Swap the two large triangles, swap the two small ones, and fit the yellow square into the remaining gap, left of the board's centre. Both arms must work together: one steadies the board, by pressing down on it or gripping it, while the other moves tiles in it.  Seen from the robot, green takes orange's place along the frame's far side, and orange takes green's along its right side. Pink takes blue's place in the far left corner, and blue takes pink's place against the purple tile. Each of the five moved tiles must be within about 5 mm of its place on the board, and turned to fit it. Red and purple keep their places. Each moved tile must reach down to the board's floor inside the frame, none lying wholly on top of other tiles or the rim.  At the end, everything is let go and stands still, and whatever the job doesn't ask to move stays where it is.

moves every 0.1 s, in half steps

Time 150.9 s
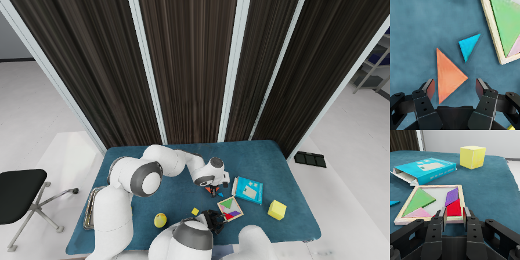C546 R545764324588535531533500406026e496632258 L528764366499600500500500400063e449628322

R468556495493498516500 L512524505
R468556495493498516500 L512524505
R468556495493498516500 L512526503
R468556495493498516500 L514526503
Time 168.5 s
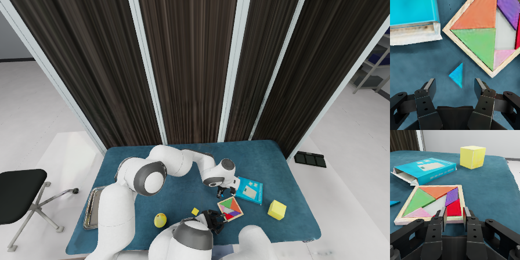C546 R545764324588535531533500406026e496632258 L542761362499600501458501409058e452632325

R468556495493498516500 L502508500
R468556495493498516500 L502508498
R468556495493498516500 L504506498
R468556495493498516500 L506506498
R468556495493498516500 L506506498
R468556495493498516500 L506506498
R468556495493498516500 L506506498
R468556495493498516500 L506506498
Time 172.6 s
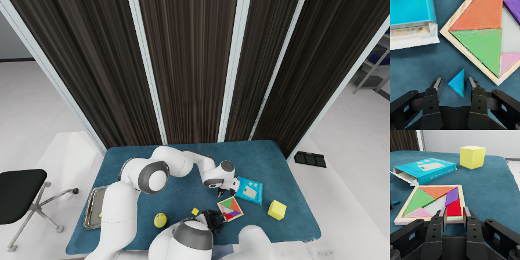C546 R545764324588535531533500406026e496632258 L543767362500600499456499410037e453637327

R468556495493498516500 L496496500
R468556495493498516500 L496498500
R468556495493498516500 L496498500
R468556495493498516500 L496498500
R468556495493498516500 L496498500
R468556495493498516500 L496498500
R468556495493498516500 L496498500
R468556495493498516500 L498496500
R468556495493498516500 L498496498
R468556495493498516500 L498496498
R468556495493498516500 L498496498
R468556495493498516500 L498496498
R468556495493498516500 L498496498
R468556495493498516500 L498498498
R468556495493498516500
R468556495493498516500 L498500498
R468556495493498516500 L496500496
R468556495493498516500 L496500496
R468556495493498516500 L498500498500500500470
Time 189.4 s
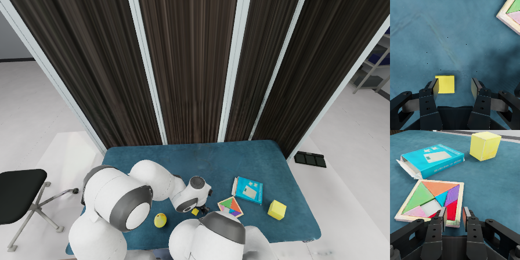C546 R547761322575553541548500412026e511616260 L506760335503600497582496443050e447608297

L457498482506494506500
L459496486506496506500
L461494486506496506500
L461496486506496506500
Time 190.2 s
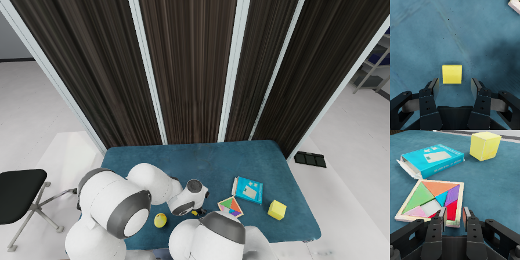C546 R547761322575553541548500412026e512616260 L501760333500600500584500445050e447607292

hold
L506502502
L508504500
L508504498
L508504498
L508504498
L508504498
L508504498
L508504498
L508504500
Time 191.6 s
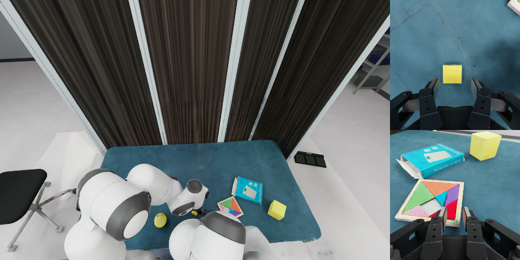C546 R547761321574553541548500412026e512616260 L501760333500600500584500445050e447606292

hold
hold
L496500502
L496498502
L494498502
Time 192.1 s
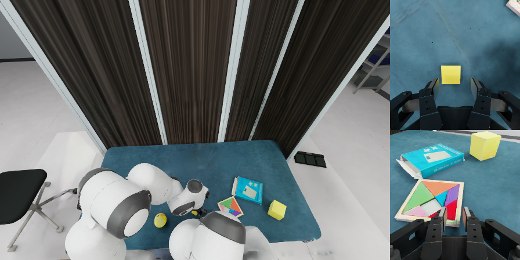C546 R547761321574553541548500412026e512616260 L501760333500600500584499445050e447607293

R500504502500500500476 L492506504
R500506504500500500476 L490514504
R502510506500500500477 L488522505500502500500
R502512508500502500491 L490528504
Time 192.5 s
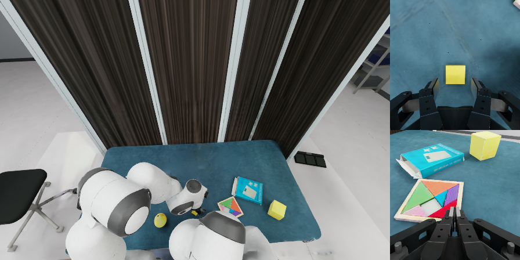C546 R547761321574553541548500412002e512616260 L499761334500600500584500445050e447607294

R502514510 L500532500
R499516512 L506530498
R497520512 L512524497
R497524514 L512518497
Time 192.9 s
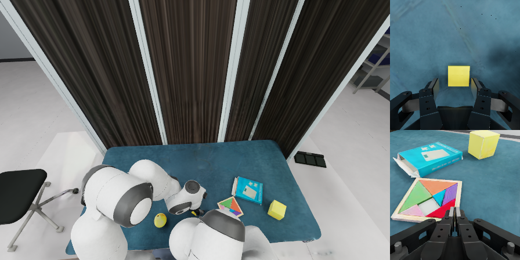C546 R547762321575554539547499412002e511616261 L498765334500600499584500445050e447609298

R497522514 L512512499
R499520516 L510508500
R497520516e462530498 L508506502
R495522516e460534496 L508504502
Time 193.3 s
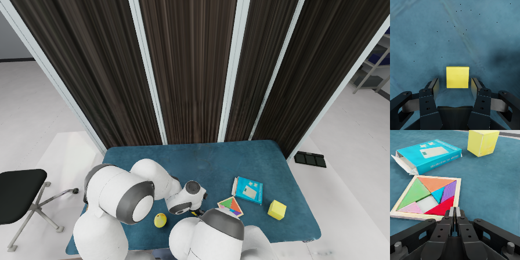C546 R547763320574555539547499412002e511616262 L498767334500600499584499445050e448610300

R493526514 L508502500
R493528514504496496498 L510502500
R493530514504496496498 L510500500
R492534510 L508500500
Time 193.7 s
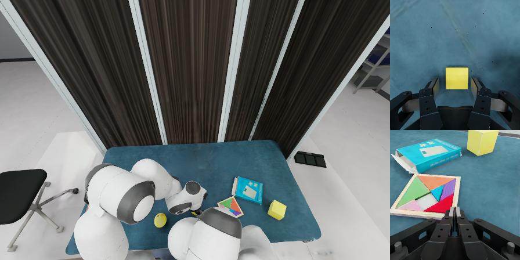C546 R547764319575554539547500412002e510617262 L499767334500600499583500445050e448610300

R490538508 L506500500
R488542505
R488544505
R488544505
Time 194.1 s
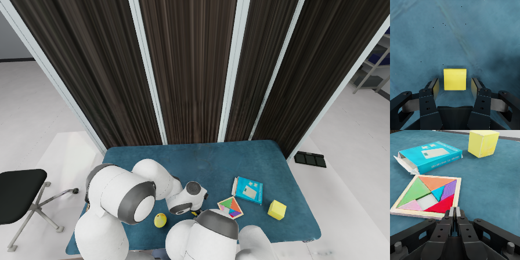C546 R547764319575552541548500412002e509618261 L500767334500600500583500444050e449610300

R488544505
R488542505
R488542505
R488542505
R488542505
R488542505
R488542505
R490530504
R494518504498500502498
R496506502
R498494502500500500498
R498482502
R498470502
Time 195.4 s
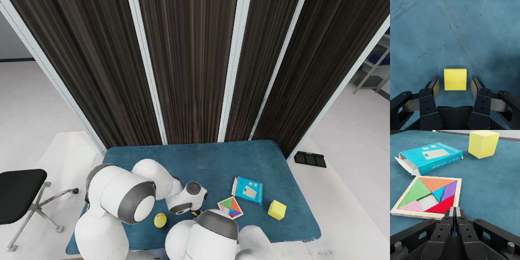C546 R547763320575551542548501412002e509618261 L500767334500600500583500445050e449611300

R498472500
R498480496
R502490500
R508496508496498502498
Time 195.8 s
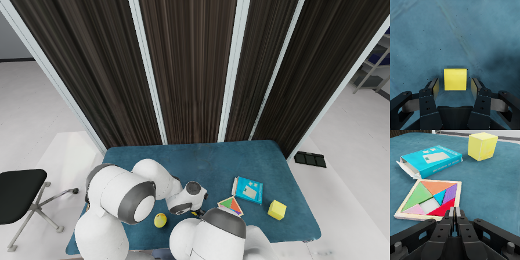C546 R546760320575551541548501412002e513615262 L500767334500600500583500445050e449611300

R511498517e504496510
R511500519
R507508514494500502498
R508516510494502504498
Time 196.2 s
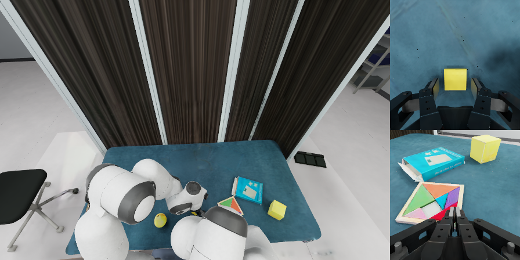C546 R547760322575551542548501412002e513615263 L500767334500600500583500445050e449611300

R506518510496502504498
R506514508
R506512508
R504510508
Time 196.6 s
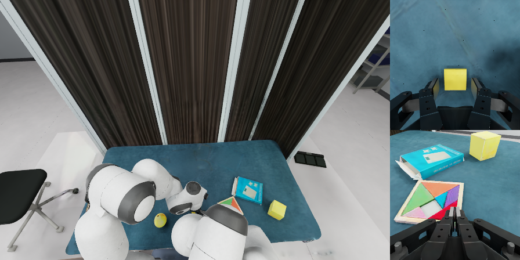C546 R548761322575553541547501412002e513615264 L500767334500600500583500445050e449611300

R504510508
R504510508
R506508508
R508506510
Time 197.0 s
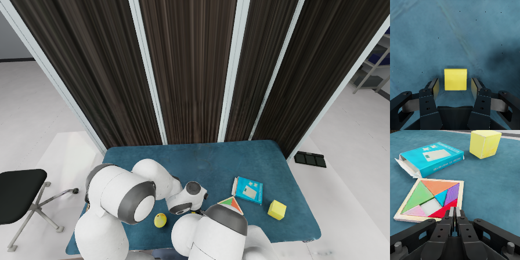C546 R547762322574554540547501412002e512615264 L500767334500600500583500445050e449611300

R508504510
R504502508
R500500506
R496500504
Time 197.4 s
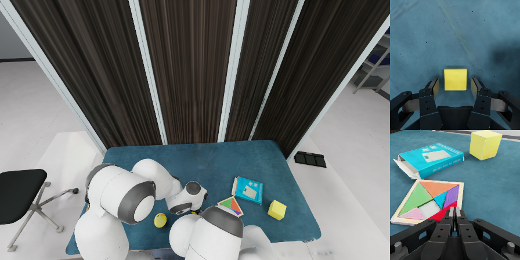C546 R549762323575553540548500412002e511617263 L500767334500600500583500445050e449611300

R492498504
R492498502
R494498502
hold
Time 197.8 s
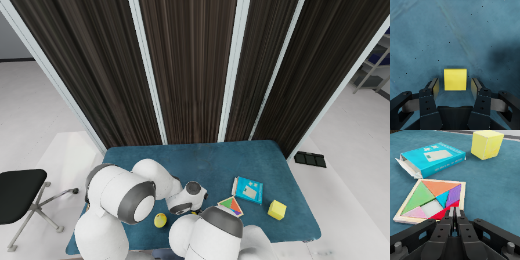C546 R548762323574553541548500412002e510617263 L500767334500600500583499445050e449611300

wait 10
R498502500
R498508504
R498512504
R498518504
R498518502
R498518502
R498520500
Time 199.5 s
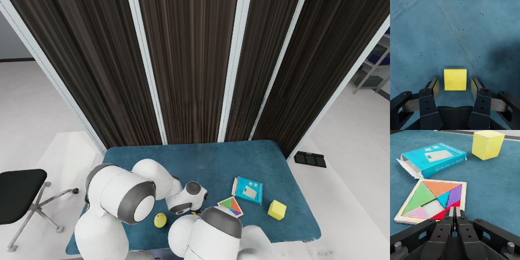C546 R548762324574553541548500412002e510617263 L500767334500600500583499445050e449611300

R496524496
R492530492
R492532490
R492534492e468528507
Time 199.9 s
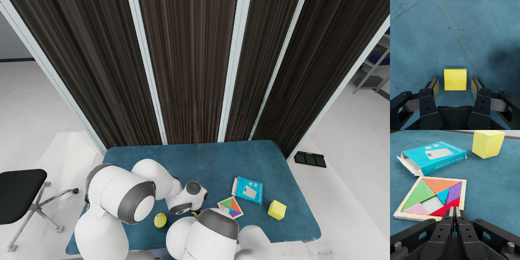C546 R547763323574552542549500413002e508619262 L500767334500600500583499445050e449611300

R492534492e468530511
R491540488498504504498
R489544485498506506498
R489546485498506508498
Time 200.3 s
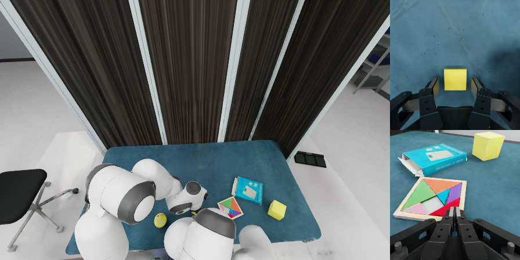C546 R547764323576550542549499413002e507620263 L500767334500600500583499445050e449611300

R489546485498506508498
R491544486498504510498
R491544486498504510498
R491544486497504512498
R491544486497504512498
R491544486497504512498
R491544486497504512498
R491544486497504512498
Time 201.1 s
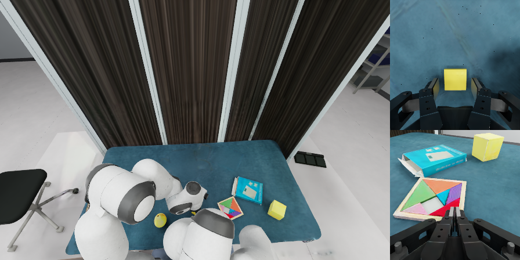C546 R547764323576549542549499413002e506620263 L500767334500600500583499445050e449611300

R491544486497504512498 L500502500500502500467
R491544486497504512498 L500502500500502500467
R491544486497504512498 L500502500500500500469
R491544486497504512498 L500502500500500500484
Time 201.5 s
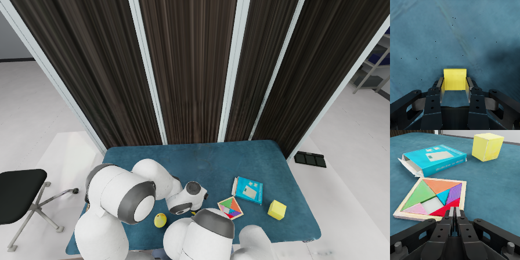C546 R547764323576549542549499413002e506620263 L500767334500600500583499444031e448610300

R491544486497504512498 L500502500500500500486
R491544486497504512498 L500502500500500500486
R491544486497504512498 L500486500500500500486
R491544486497504512498 L500468500
R491544486497504512498 L511456515498498504490
R491544486497504512498 L519446529498496506490
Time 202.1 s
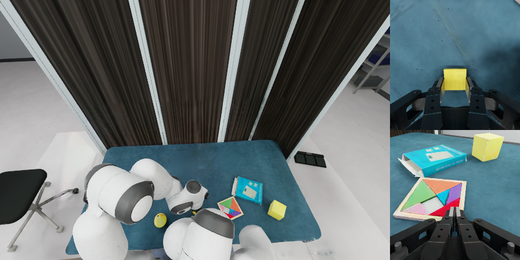C546 R547764323576549542549499413002e506620263 L501765334502600498583497444031e447610300

R491544486497504512498 L536440542497494512490
R491544486497504512498 L556436548497492514490
R491544486497504512498 L564440543495490516490
R491544486497504512498 L581450532493490516490
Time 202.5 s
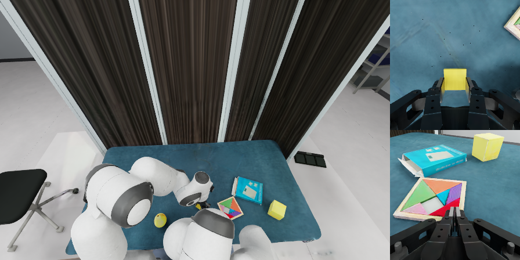C546 R547764323576549542549499413002e506620263 L508758341495600496584502446031e448610299

R491544486497504512498 L593462518489488516490
R491544486497504512498 L598476506487486513490
R491544486497504512498 L608490495483484513490
R491544486497504512498 L613500489483482513490
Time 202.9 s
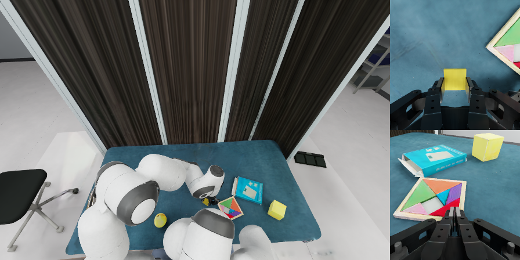C546 R547764323576549542549499413002e506620263 L519754344488599493585507449031e452613302

R491544486497504512498 L607506489483482513490
R491544486497504512498 L607512483483484513490
R491544486497504512498 L603516480485484513490
R491544486497504512498 L597516478487486513490
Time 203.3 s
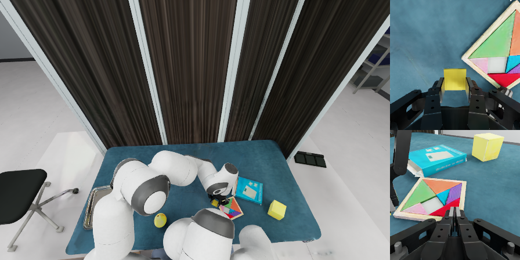C546 R547764323576549542549499413002e506620263 L532756342482597486588509453031e459620310

R491544486497504512498 L575510481489488512490
R491544486497504512498 L563508479492490510490
R491544486497504512498 L553506478494490508490
R491544486497504512498 L547502478496492508490
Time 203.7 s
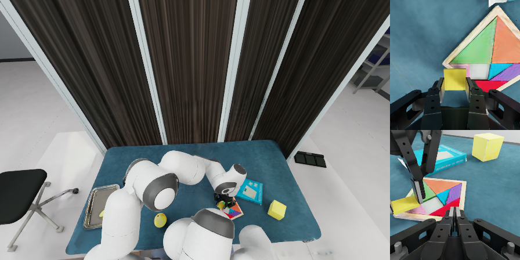C546 R547764323576549542549499413002e506620263 L540759340479596482589511456031e465626314

R491544486497504512498 L543500478496492508490
R491544486497504512498 L541498478498494506490
R491544486497504512498 L535494482498494506490
R491544486497504512498 L531494481498494504490
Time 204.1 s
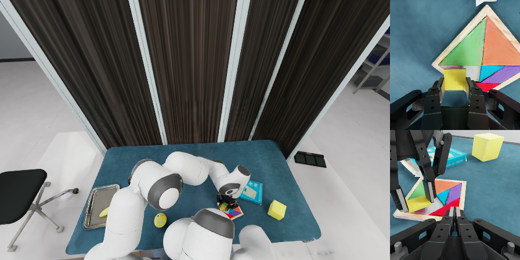C546 R547764323576549542549499413002e506620263 L543761338478595480589512457031e467629316

R491544486497504512498 L527492483498494506490
R491544486497504512498 L527494481500494504490
R491544486497504512498 L529494479500496506490
R491544486497504512498 L527492481
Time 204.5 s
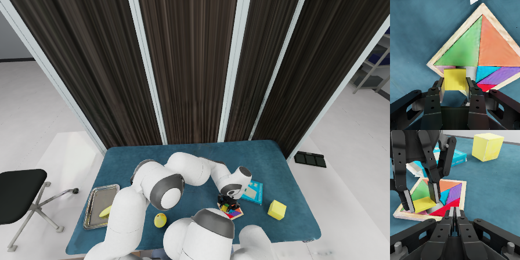C546 R547764323576549542549499413002e506620263 L545762336477595479590512457031e469631316

R491544486497504512498 L523490483
R491544486497504512498 L521486489
R491544486497504512498 L516484491
R491544486497504512498 L514484493
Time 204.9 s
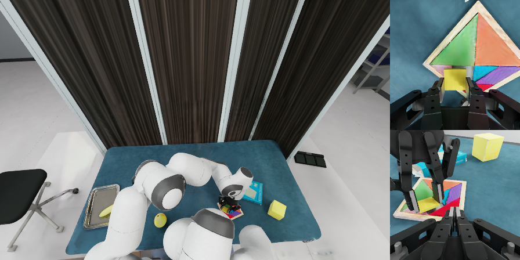C546 R547764323576549542549499413002e506620263 L546763336476595479589513457031e470631316

R491544486497504512498 L514484493
R491544486497504512498 L514486491
R491544486497504512498 L510488490
R491544486497504512498 L506492492
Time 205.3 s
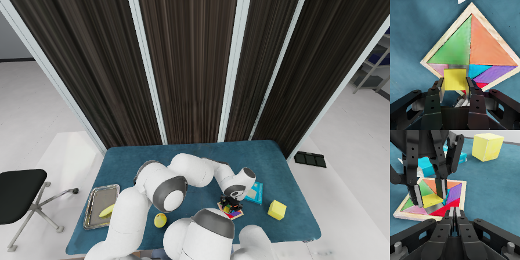C546 R547764323576549542549499413002e506620263 L548761335475595480590514458031e471631315

R491544486497504512498 L498494496
R491544486497504512498 L494496502
R491544486497504512498 L494496502
R491544486497504512498 L494496502
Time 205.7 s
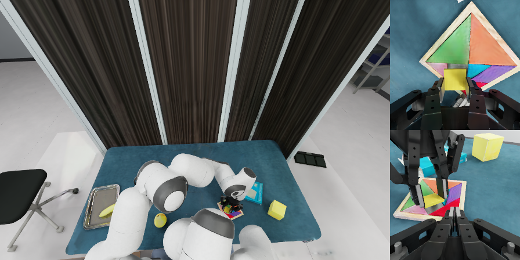C546 R547764323576549542549499413002e506620263 L548761335475595479590515459031e472631315

R491544486497504512498 L496496500
R491544486497504512498 L498494500
R491544486497504512498 L498494500
R491544486497504512498 L498494500
R491544486497504512498 L498496500
R491544486497504512498 L496498498
